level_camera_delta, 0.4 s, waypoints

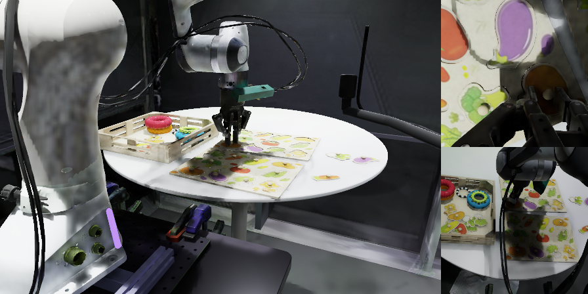R 35 349 1057, 0 100 0, -80 0 -60, 27. Camera 371, 0 33 94, 100 0 0

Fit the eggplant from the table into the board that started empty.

R644466454504535500499
